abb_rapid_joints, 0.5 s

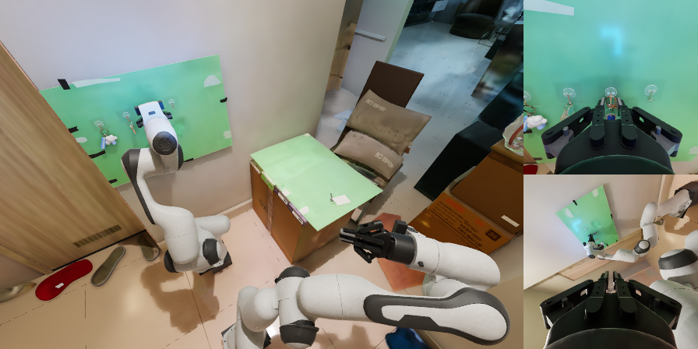R joints -27 14 -8 -63 126 17 18, 314 -291 955, -66 75 -6, -31 -34 -89, 11. L joints 68 -65 5 -108 23 120 -57, -34 486 1044, 1 98 -20, 100 0 1, 22. Camera -40 -421 1512, 35 60 -72, 86 -50 0
T_ROB_R: MoveAbsJ [-27.3,14.4,-8.1,-62.9,125.5,17.0,17.6], vmax, fine, tool0;
T_ROB_R: g_MoveTo 10.5;
T_ROB_L: MoveAbsJ [68.1,-64.5,4.6,-107.6,23.3,120.1,-57.5], vmax, fine, tool0;
T_ROB_L: g_MoveTo 22.4;

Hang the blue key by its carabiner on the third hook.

T_ROB_R: g_MoveTo 10.6;
T_ROB_L: MoveAbsJ [68.1,-66.4,4.7,-110.6,23.6,120.9,-57.9], vmax, fine, tool0;
T_ROB_L: g_MoveTo 0.1;
